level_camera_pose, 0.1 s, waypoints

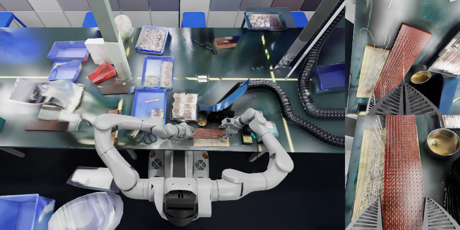R 325 1367 555, -43 90 2, 4 0 100, 76. L 124 1271 537, 53 77 35, -36 -16 92, 0. Camera 1393, -2 89 46, 100 2 0
R581842389457590502504500600076 L531818384553577535464484592000

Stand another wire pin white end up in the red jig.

R581842389458591501504501600072 L535815383564559549447488584000
